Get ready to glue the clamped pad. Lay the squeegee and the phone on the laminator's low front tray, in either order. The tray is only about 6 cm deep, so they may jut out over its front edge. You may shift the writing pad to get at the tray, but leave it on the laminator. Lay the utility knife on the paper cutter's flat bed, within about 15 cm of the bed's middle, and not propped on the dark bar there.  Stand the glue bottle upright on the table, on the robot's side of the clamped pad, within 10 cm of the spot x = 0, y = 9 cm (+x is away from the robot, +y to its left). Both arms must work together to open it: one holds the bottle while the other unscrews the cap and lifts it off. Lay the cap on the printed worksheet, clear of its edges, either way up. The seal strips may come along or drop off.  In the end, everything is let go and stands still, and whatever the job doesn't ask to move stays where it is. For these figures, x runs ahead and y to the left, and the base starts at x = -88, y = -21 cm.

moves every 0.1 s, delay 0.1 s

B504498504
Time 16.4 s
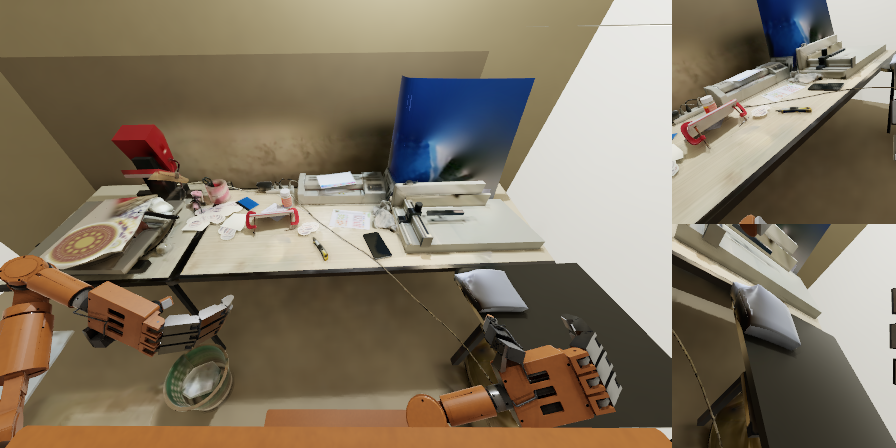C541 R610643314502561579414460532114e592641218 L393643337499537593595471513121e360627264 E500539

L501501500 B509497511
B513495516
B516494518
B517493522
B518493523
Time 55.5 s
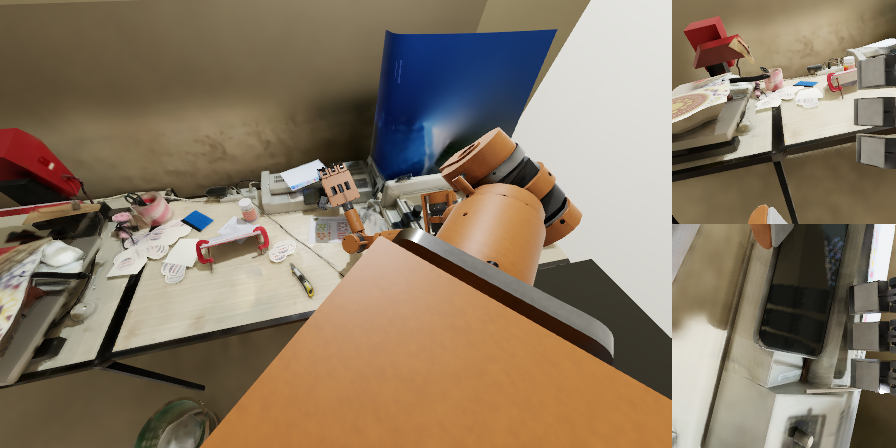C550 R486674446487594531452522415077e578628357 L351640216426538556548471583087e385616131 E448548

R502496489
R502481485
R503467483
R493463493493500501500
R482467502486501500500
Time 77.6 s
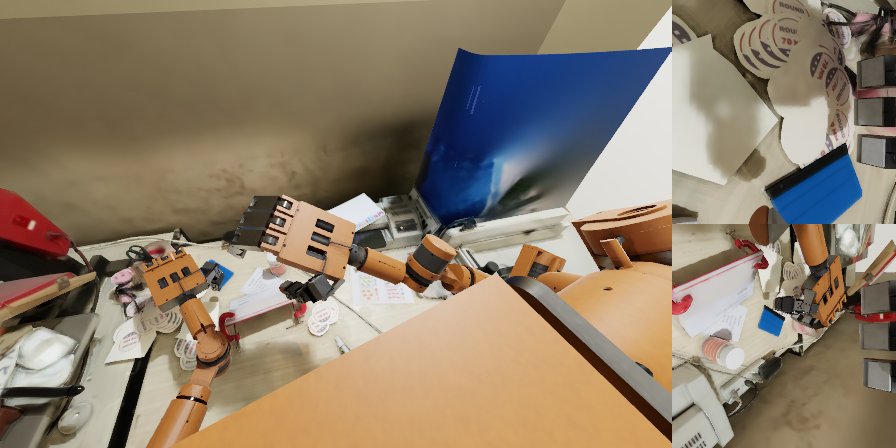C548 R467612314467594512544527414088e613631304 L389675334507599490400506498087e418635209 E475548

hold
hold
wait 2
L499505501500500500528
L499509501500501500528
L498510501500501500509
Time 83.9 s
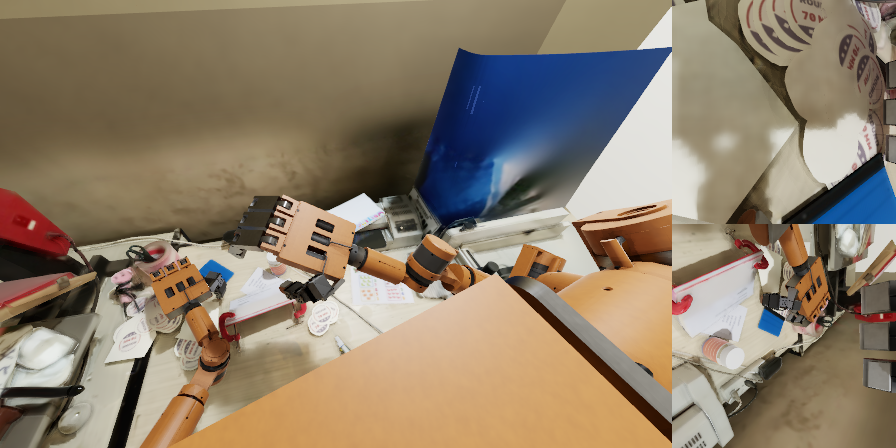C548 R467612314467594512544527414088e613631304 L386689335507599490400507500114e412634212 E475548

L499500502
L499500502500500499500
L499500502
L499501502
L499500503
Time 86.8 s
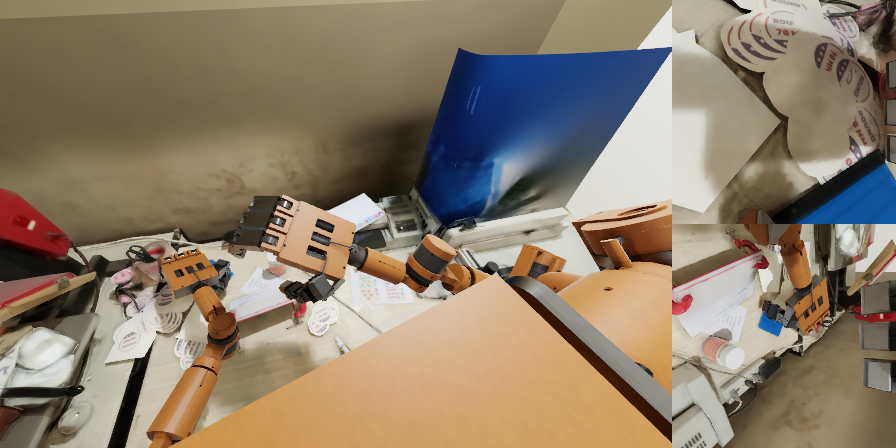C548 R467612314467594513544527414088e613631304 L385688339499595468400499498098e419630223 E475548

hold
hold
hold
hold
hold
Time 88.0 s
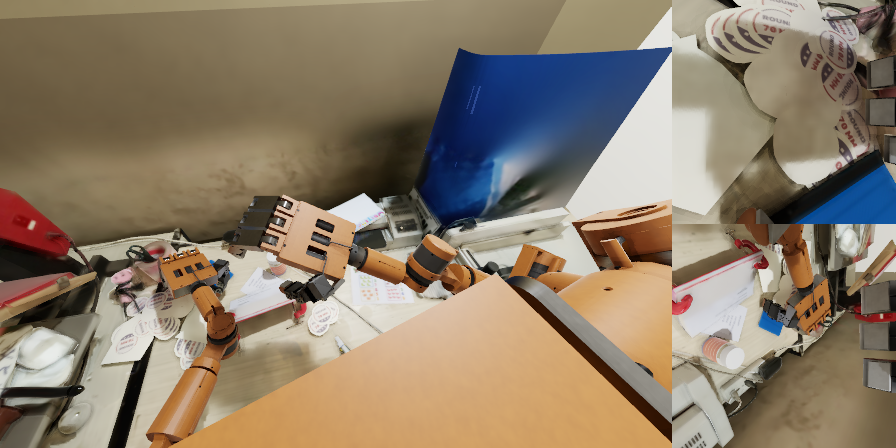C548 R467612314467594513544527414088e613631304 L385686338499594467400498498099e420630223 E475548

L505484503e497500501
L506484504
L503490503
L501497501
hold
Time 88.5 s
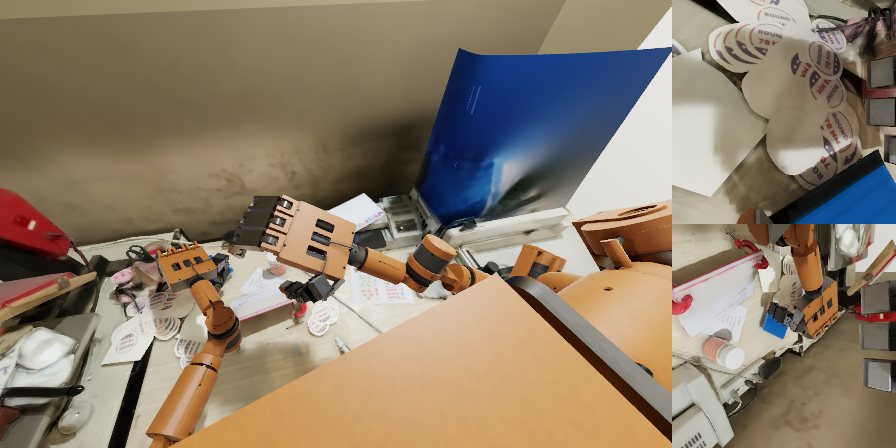C548 R467612314467594513544527414088e613631304 L387680339499595468400498498099e420631222 E475548

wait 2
L501490499500501499500
L502480498
L512474486501508500500
L522472474501514500500
L527476467500516499500e493513450
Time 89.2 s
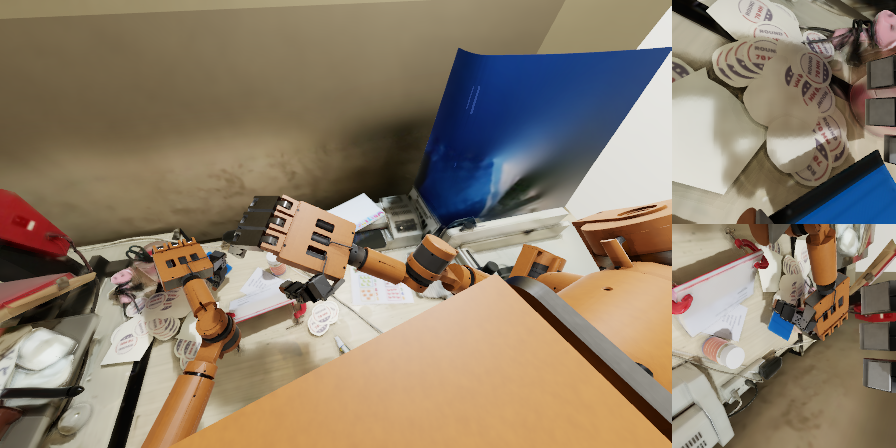C548 R467612314467594513544527414088e613631304 L392669334495595468400498510099e421633213 E475548

L527475466500516499500e490510453
L527475467500516499500
L527475467501516499500
L527475467501516498500
L527475467500516499500
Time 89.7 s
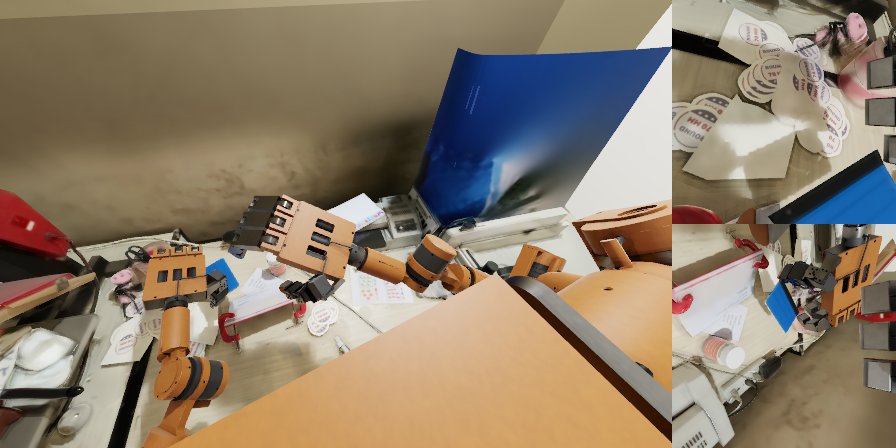C548 R467612314467594513544527414088e613631304 L405655316486595471407498538099e409635194 E475548

L528474467500517499500
L527474467500517499500
L526474467500516499500e309431586
L513473467500515504500
L499481477500509505500e394386616
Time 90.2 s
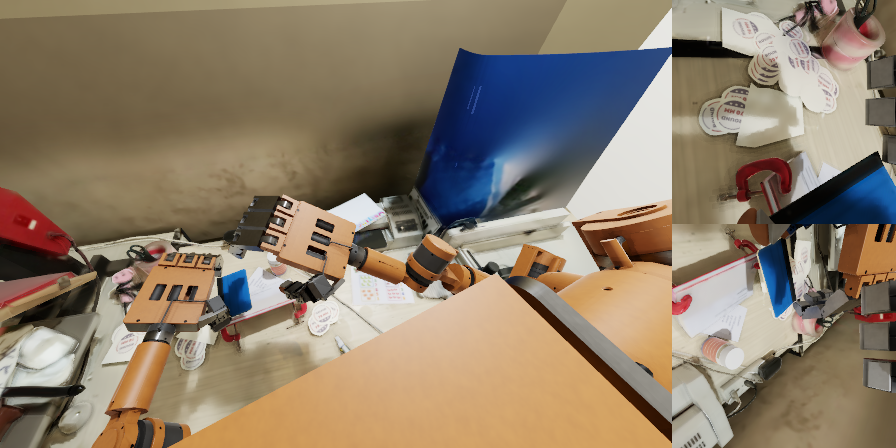C548 R467612314467594513544527414088e613631304 L424642302484596476422503563099e371623201 E475548

L480491485500504508500e441418571
L476495496501500507500e476460526
L494498500
Le501503498
Le502504497
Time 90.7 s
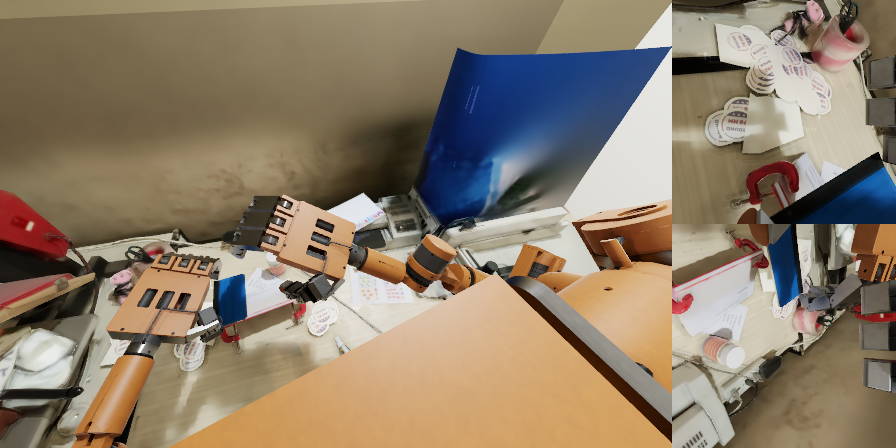C548 R467612314467594513544527414088e613631304 L419640298478595477424498565099e350600224 E475548

hold
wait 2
L501501500e502503499
L505503500501499498500e505509496
L510506499502499497500e509517490
L514509498504499496500e512524484
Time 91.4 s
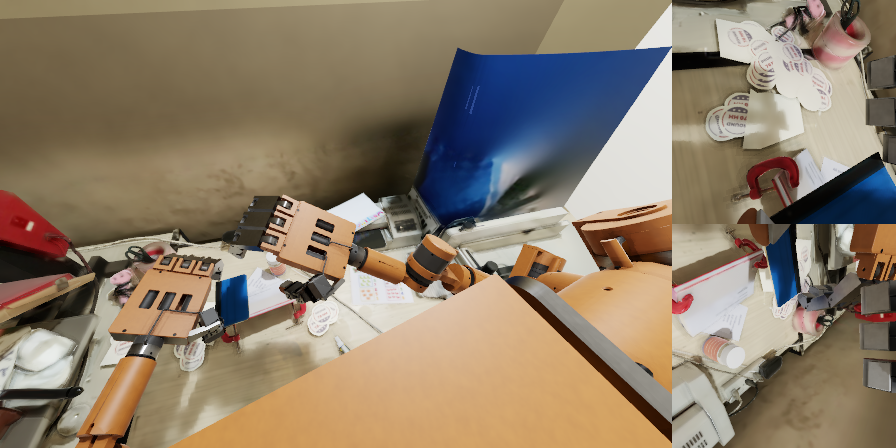C548 R467612314467594513544527414088e613631304 L421641298480596478424499565099e352604221 E475548

L517512495504498494500e516529477
L519514492504498494500e520532471
L521517489505498495500e524534465
L521520485505497496500e529534459
L522522479504497497500e532532453
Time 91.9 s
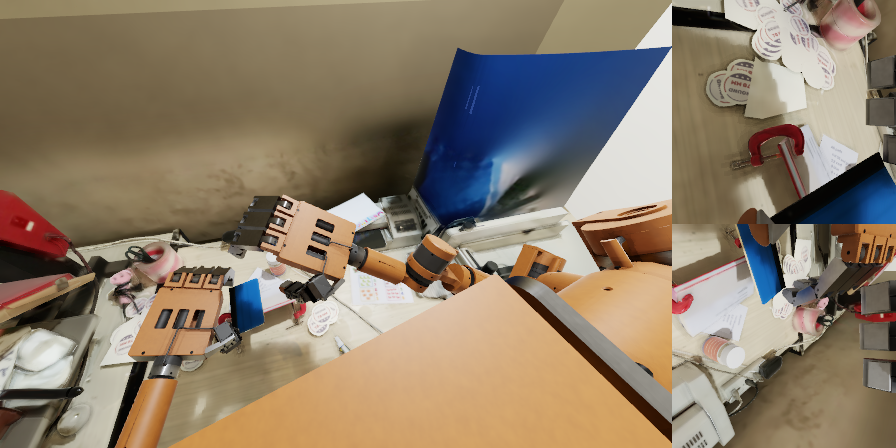C548 R467612314467594513544527414088e613631304 L431649294490599486421500562099e363619205 E475548

L523524473502497498500e535528447
L524526468501497500500e537522443
L525527462e538515441
L527527457499500503500e538508439
L528528453497501505500e538501440
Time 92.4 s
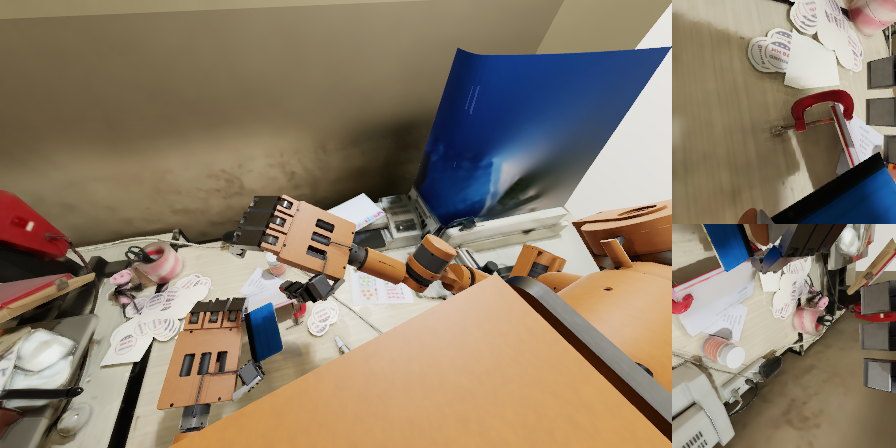C548 R467612314467594513544527414088e613631304 L443662277490599488419499559099e381628178 E475548

L530527451496502505500e537495443
L531524449496503505500e534489446
L530522449495504505500e531485451
L529519451494505505500e527483457
L526515456494505504500e523482464
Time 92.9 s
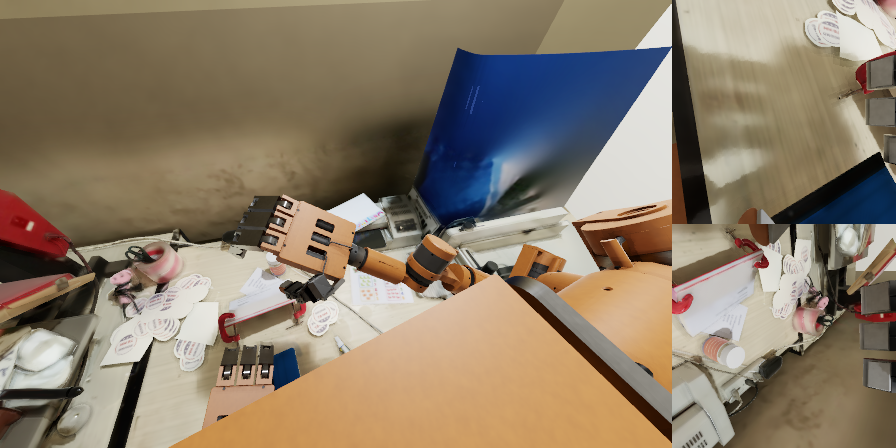C548 R467612314467594513544527414088e613631304 L458674251481596482423497564099e397625153 E475548

L522511463495505503500e518484471
L517508471496504502500e513487480
L510505483498502501500e508492489
L504502493e504497496
hold
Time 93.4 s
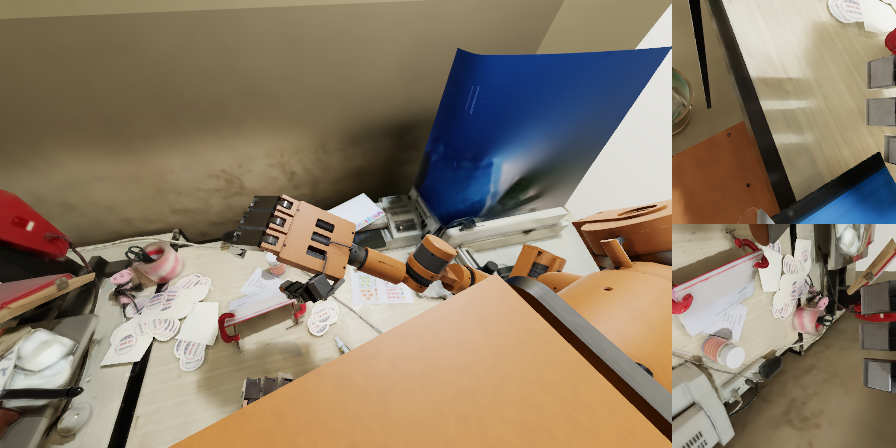C548 R467612314467594513544527414088e613631304 L466678239477595477427499569099e403619142 E475548

hold
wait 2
L500504496
L501507493
L501507492
L500507493
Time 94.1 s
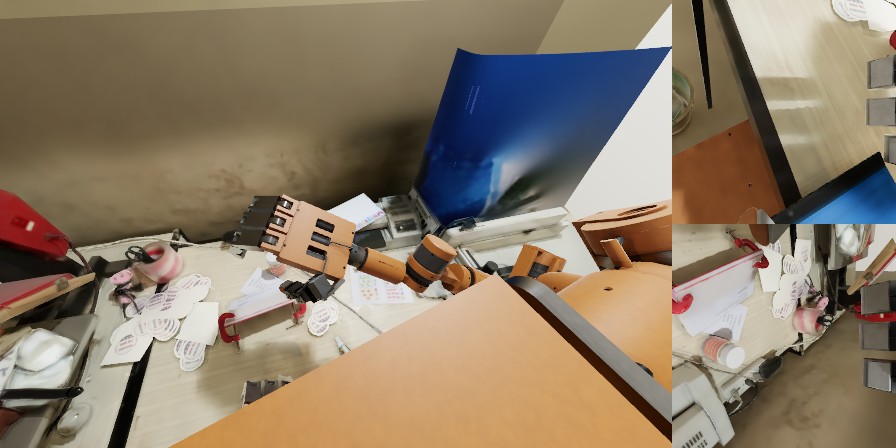C548 R467612314467594513544527414088e613631304 L466680237477595478427498568099e404619142 E475548

L501506493500500501500
L501506494
L501504496
L500504498
L500505499
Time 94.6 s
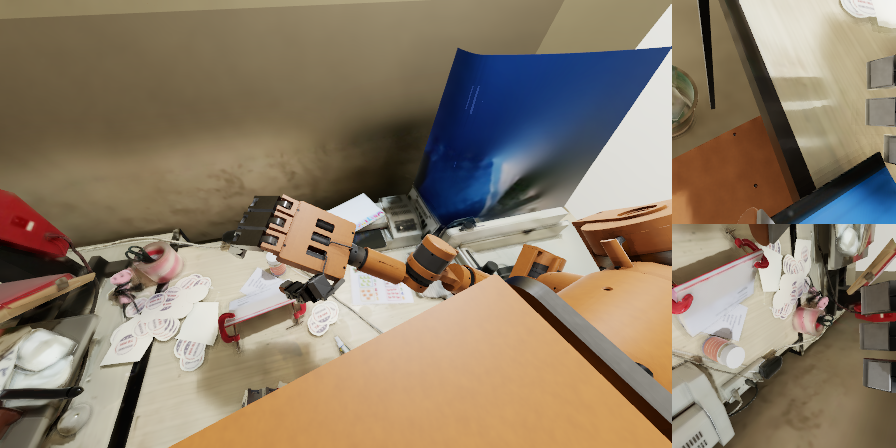C548 R467612314467594513544527414088e613631304 L466682234476594477427498568099e404619142 E475548

L500506499
L500505500
L500504500
L500504500
L499504500
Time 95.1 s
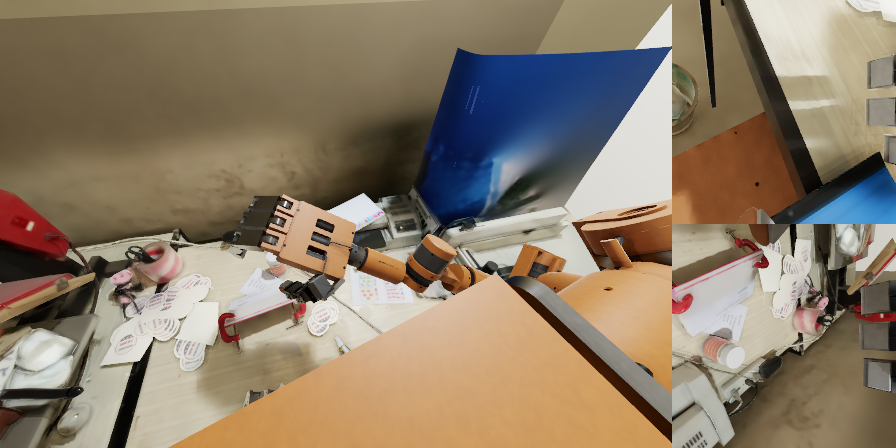C548 R467612314467594513544527414088e613631304 L467685234476594477427498569099e404619143 E475548

L499503500
L500503500
L500503499
L500502500
L500502500
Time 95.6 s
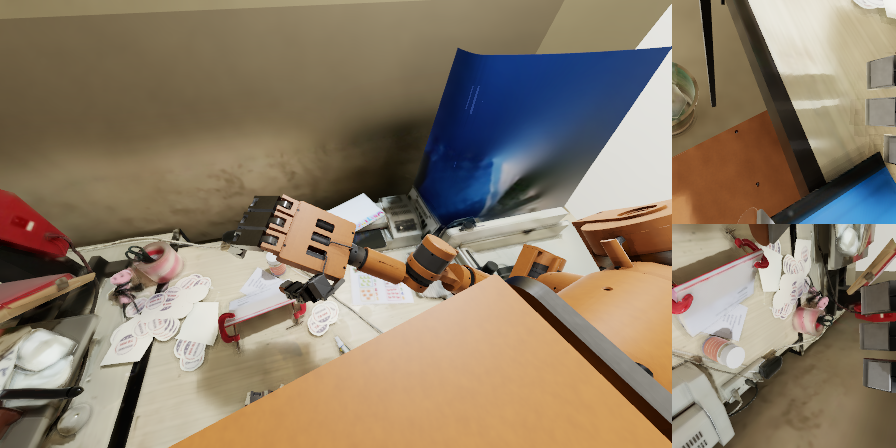C548 R467612314467594513544527414088e613631304 L467686233476594477427498569099e404620143 E475548

L500502500
L500502500
L500503500
L500503499
L500502500
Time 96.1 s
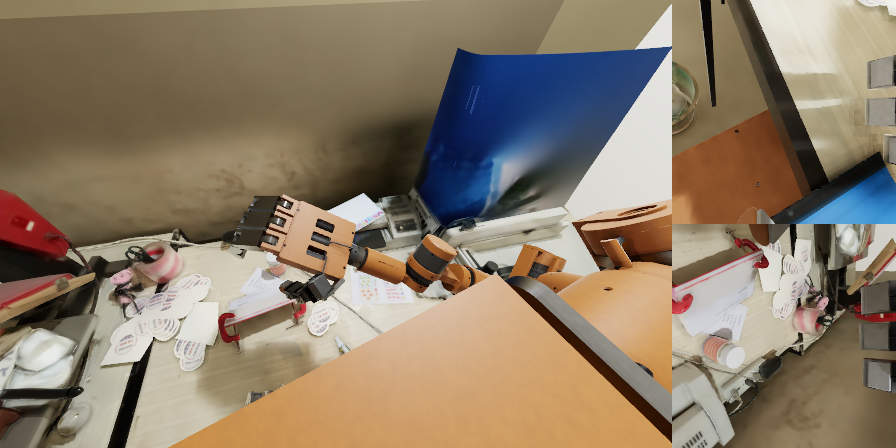C548 R467612314467594513544527414088e613631304 L467688233476594477427498569099e404620144 E475548

L500502500
L500503500
hold
hold
hold
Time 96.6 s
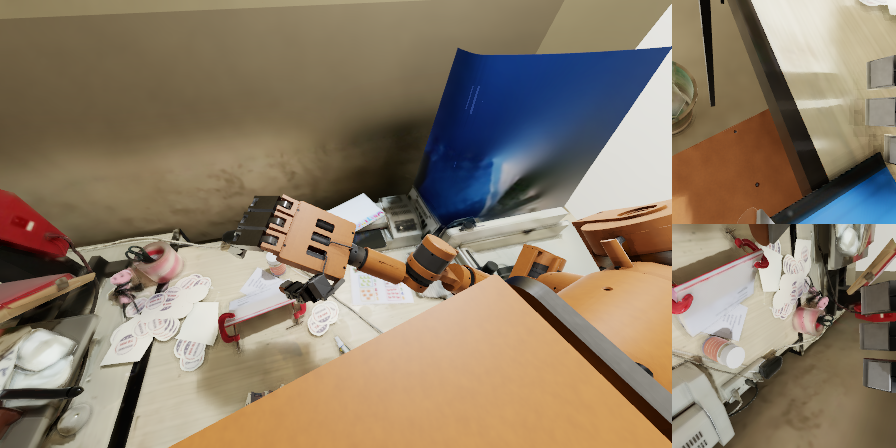C548 R467612314467594513544527414088e613631304 L467688234476595478427498568099e404620144 E475548

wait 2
L500500500500500500517
L500499500500500500517
L500499499500500500505
hold
L500499500
L500498500
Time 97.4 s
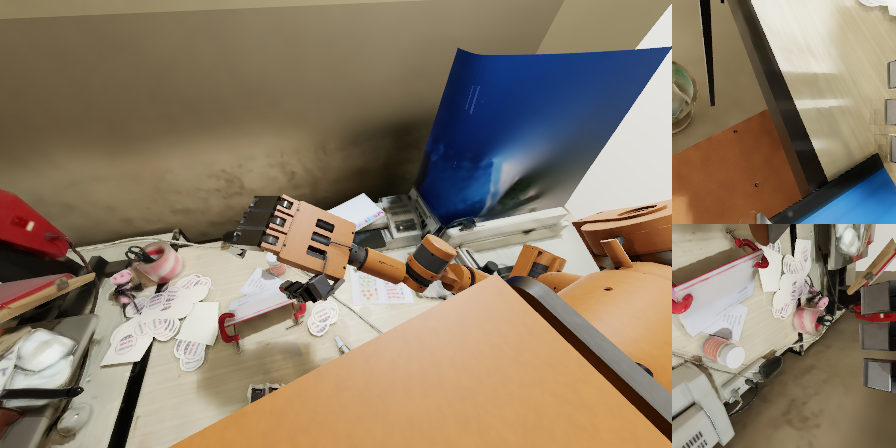C548 R467612314467594513544527414088e613631304 L467688234476595478427498568115e404620144 E475548

L500495499
L500493499
L500489499
L501486499
L501491499
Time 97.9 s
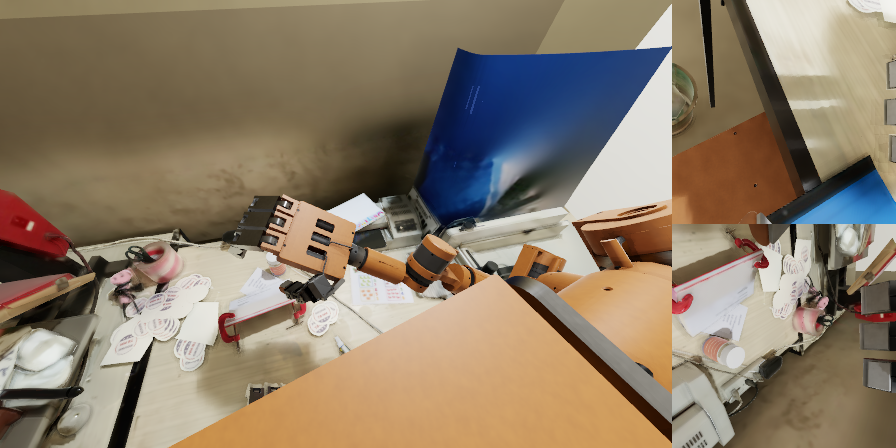C548 R467612314467594513544527414088e613631304 L467684234476595478427497568115e404619143 E475548

L500497499
hold
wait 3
L500493500500500500479
L500485500500500500479
L494474490500503504505
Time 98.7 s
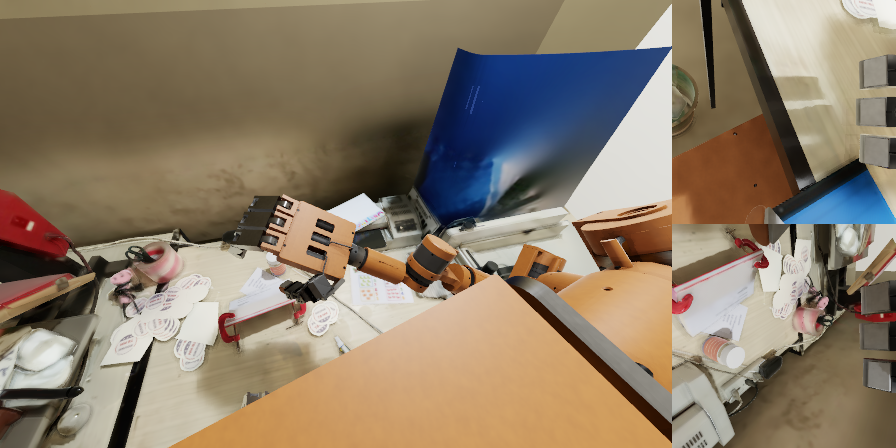C548 R467612314467594513544527414088e613631304 L466680234476594478427498568094e401617140 E475548

L488466480500506508500
L482464471500509511500
L479464467501511513500
L478465466501511513500
L478465466500511513500
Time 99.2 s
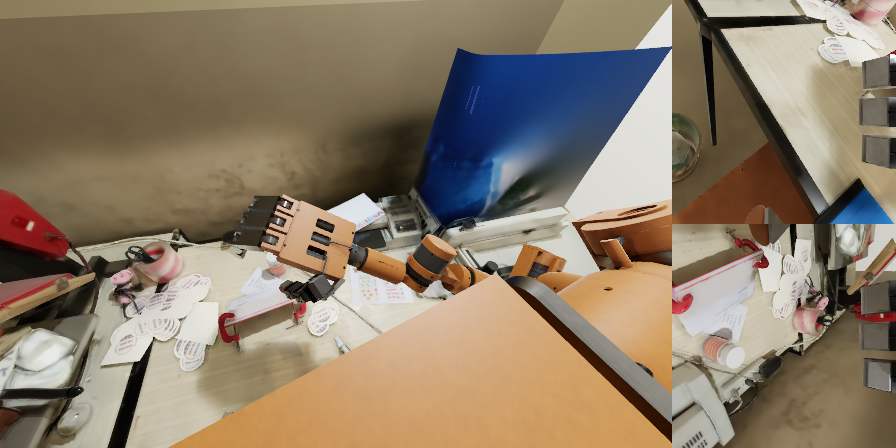C548 R467612314467594513544527414088e613631304 L457662220454587485441483579092e389606133 E475548

L478465466500511513500
L479465466500511513500
L478465466501511513500
L478465466501511513500e465474504
L478465467500510514500e467476507
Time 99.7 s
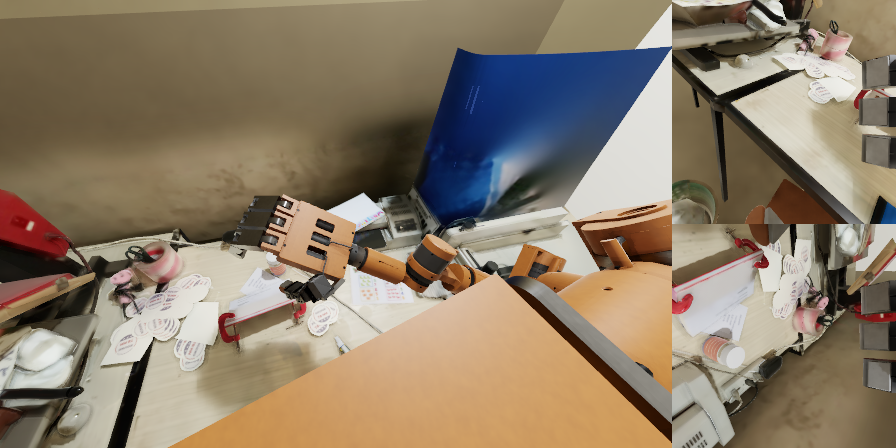C548 R467612314467594513544527414088e613631304 L445643202431572498465469588092e371591130 E475548

L478465467500510513500
L478465466500511513500
L478464466501511513500
L487480480500506507500
L496494495
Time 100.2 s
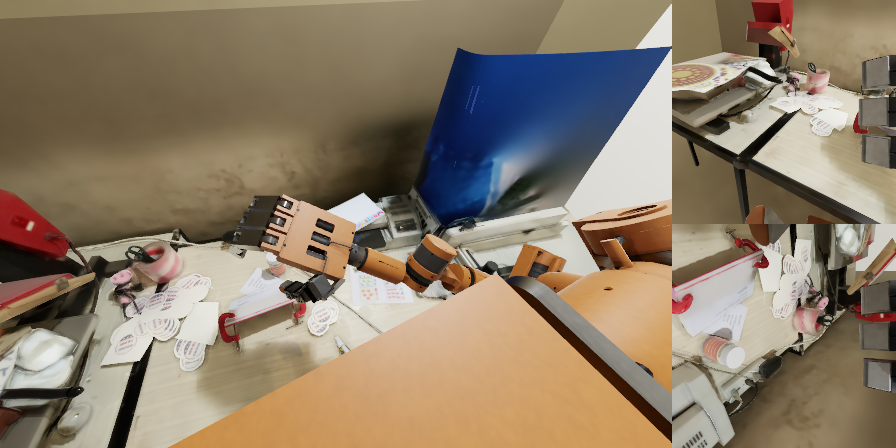C548 R467612314467594513544527414088e613631304 L435626187418555512488462592092e358579133 E475548

hold
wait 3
R499504496501499500500e500501497
R496515483501495499500e499503492
R493531465500489497500e499505488
R493547447501484495500e498507483
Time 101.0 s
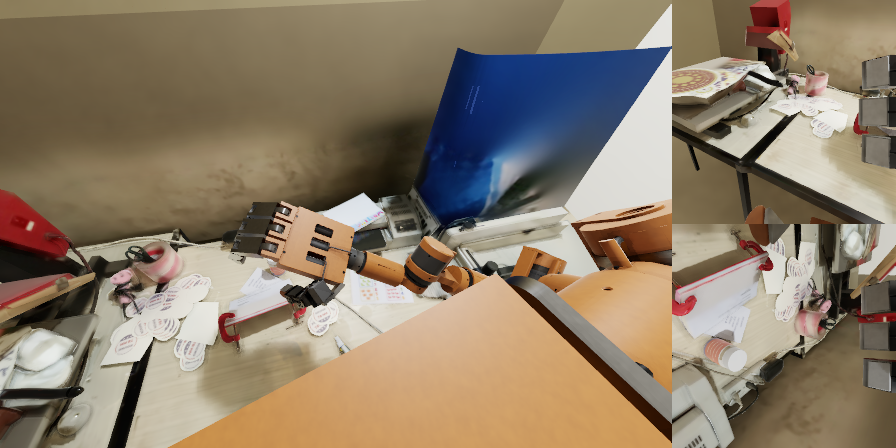C548 R466618307468594510551526418088e613632300 L434626187418556512488463592092e357578134 E475548

R498564432502480492500e498508478
R507576415500475488500e497508476
R519584406500472485500e497507474
R532585404500471483500e497506474
R542579409500472483500e498505476
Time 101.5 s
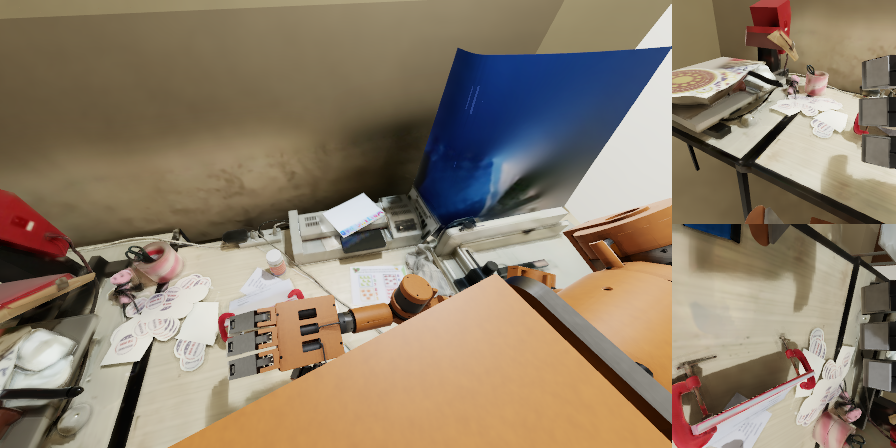C548 R473658264488599500586510449088e612635290 L434626187418556511488463592092e357578134 E475548

R546567422500476484500e499504479
R542550441499481486500e499502484
R528529465500489492500e499501490
R511511487501496497500e500500496
R502502497
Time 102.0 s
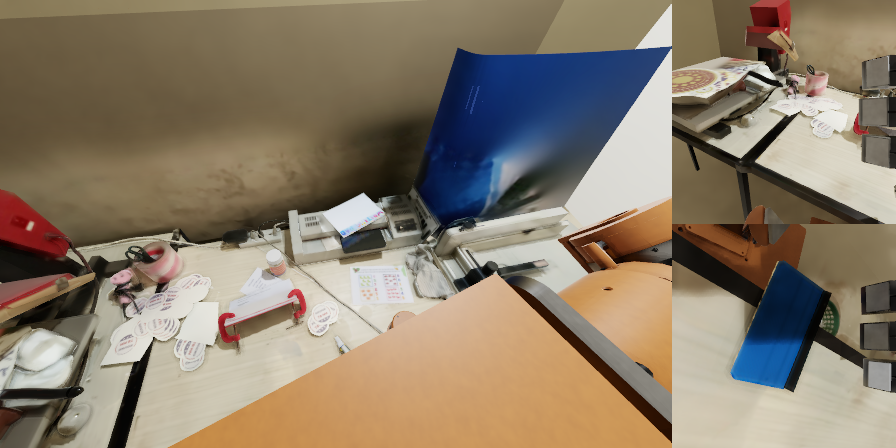C548 R490680237509600499597491476088e611637282 L434626187418556511488463592092e357578134 E475548

hold
hold
hold
R499503501500500500505
R498506502499500500505
R497506501
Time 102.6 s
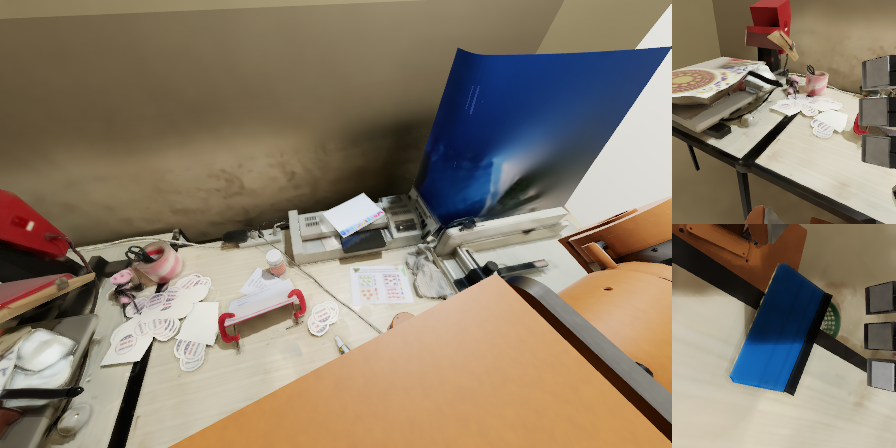C548 R489681238508600499597492476093e611637281 L434626187418556511488463592092e357578134 E475548

R498505501e496502485
R498505501e496502483
R499505500
R498504500
R498503501
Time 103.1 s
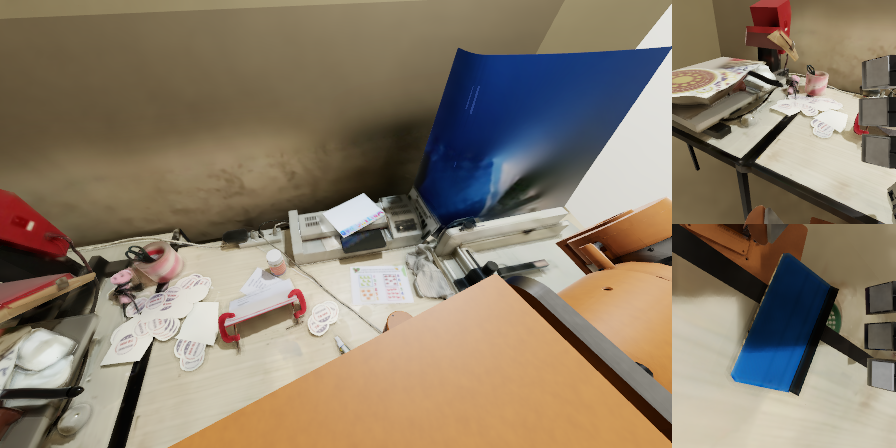C548 R488684239508600498597491476093e609638277 L434626187418556511488463592092e357578134 E475548

R499503501
R499503500e498500491
R499503500e498500490
R499503500
R499502500
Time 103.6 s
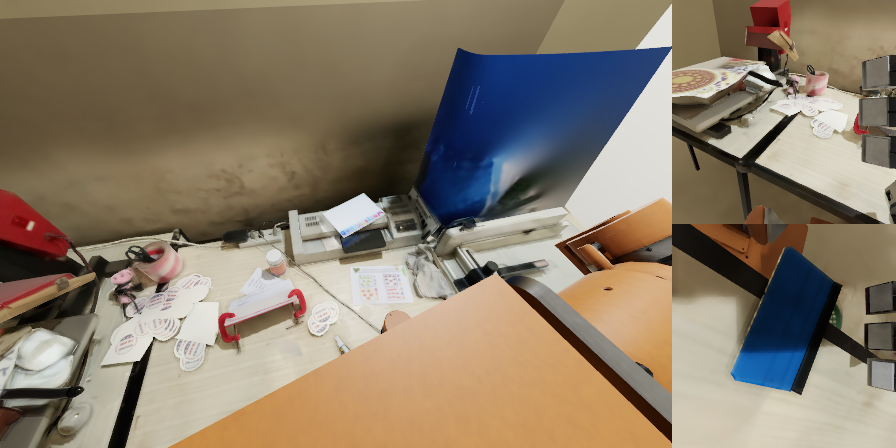C548 R487685239508600498597491476093e608638275 L434626187418556511488463592092e357578134 E475548

R499502501
R499502501
R499503500
R499503500
R499502501
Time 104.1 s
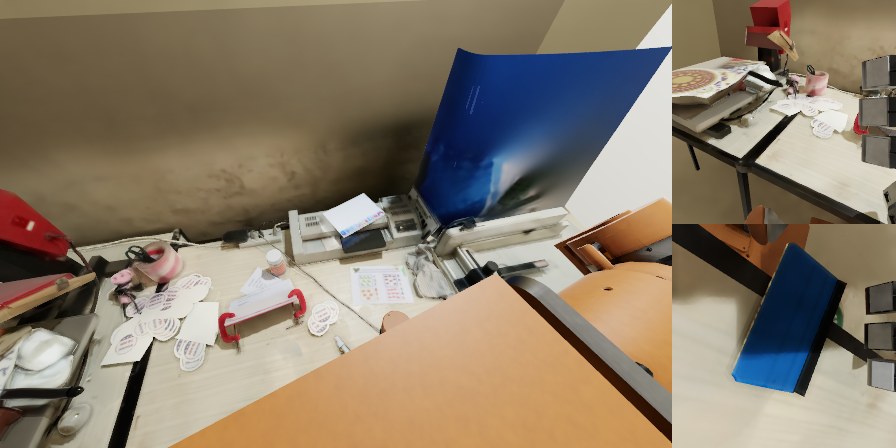C548 R487686239508600498597491476093e607638275 L434626187418556511488463592092e357578134 E475548

R499502501
R499502500e499500494
Re499500494
hold
hold
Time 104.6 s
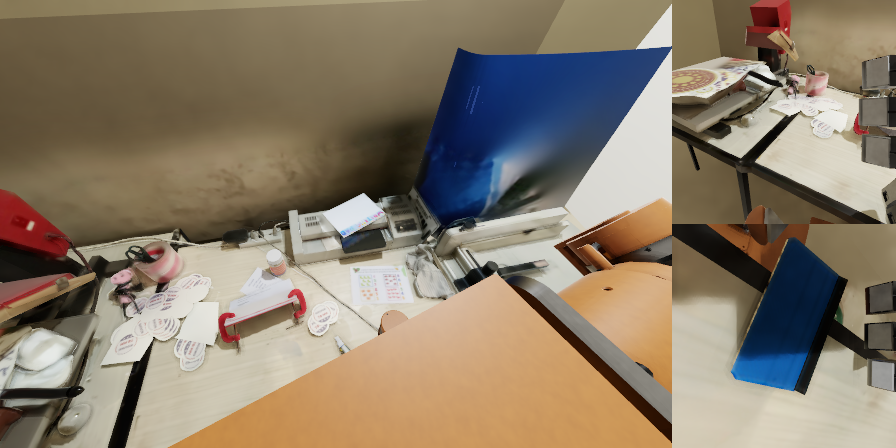C548 R486687239508600498597492476093e606638274 L434626187418556512488463592092e357578134 E475548

hold
R500502501
R501503501
R501503500500501501500
R501502500
R501502499
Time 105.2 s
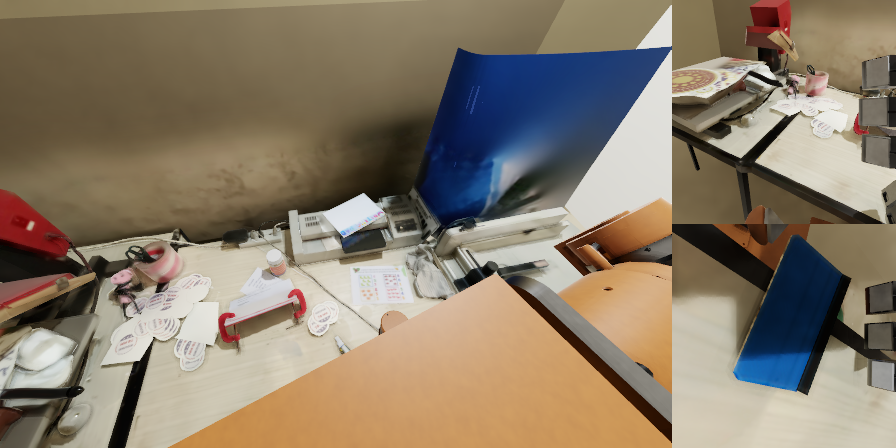C548 R486688239507600498597493475093e606638274 L434626187418556512488463592092e357578134 E475548

R501503500
R500503500
R500502500
R500502500
R500503499
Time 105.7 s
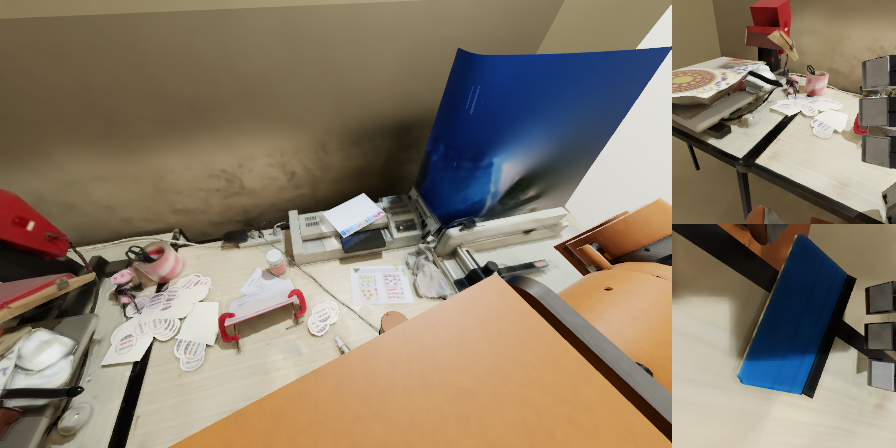C548 R487689240507600498596492475093e606638273 L434626187418556512488463592092e357578134 E475548

R500503500
R500502500
R500502500
R500503500
R500503500
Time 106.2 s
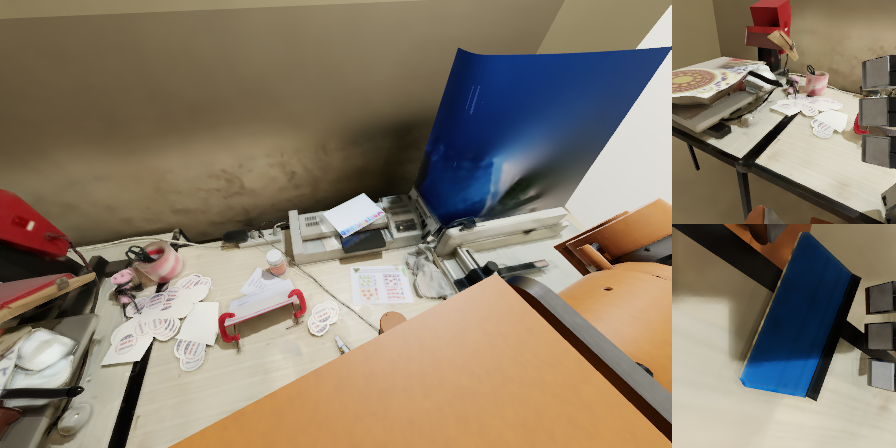C548 R487691240507600498596492475093e606638273 L434626187418556512488463592092e357578134 E475548

R500503500
R500502500
R500503500
R500503500
R500500500
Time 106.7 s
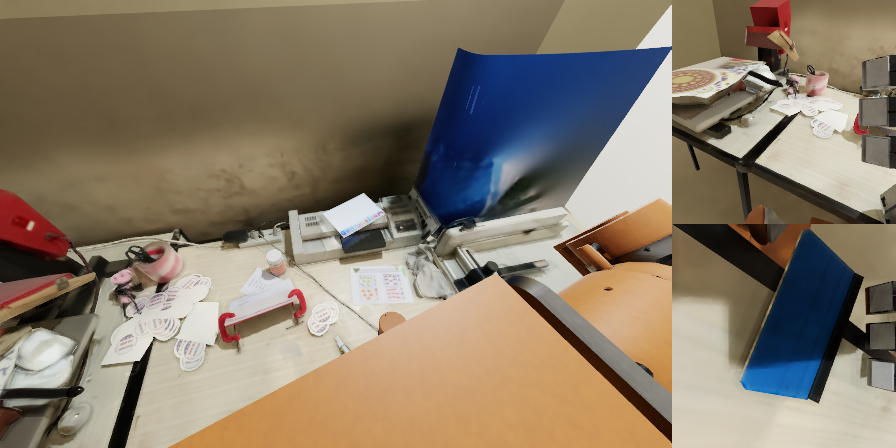C548 R487692240507600498596493475092e605638273 L434626187418556512488463592092e357578134 E475548

R500500500
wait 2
R500501500
R500503500
R500503500
R500503500
R500502500
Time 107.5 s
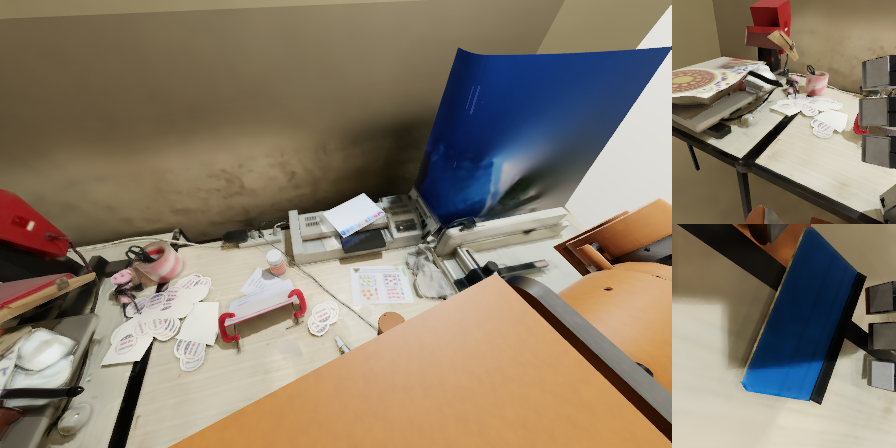C548 R487693239507600498597493475092e605638273 L434626187418556512488463592092e357578134 E475548

hold
hold
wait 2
R500500500500500500472
R500500500500500500472
R500500501
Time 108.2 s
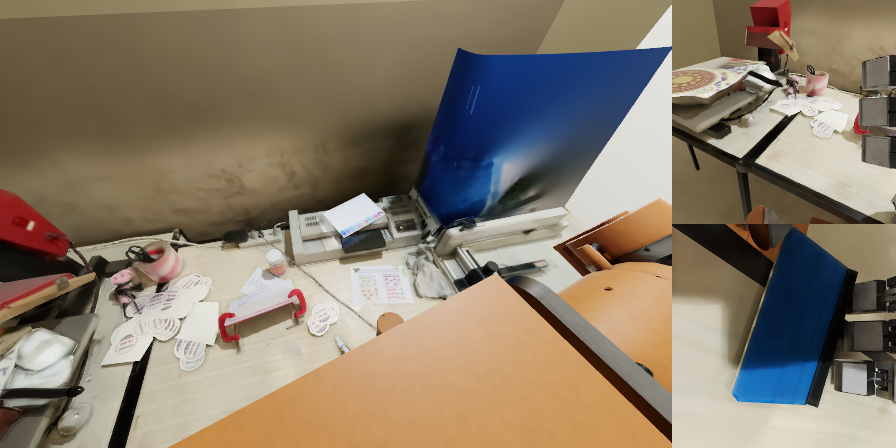C548 R486692239506600498597493475065e604638272 L434626187418556512488463592092e357578134 E475548

hold
R500497500
R500496500
R500494500
R500491500
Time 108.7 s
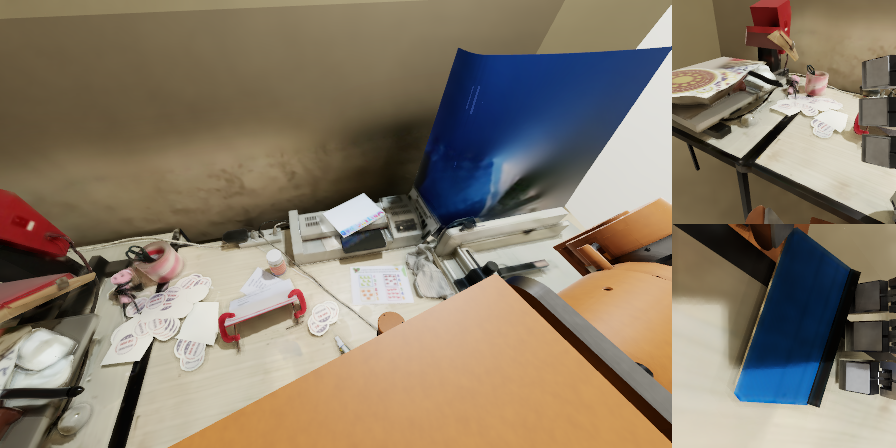C548 R486691240507600498597493475065e606638272 L434626187418556512488463592092e357578134 E475548

R502477500500501500500
R505465501500502501500
R521462504502509502500
R537464507503515502500
R546466507503517502500
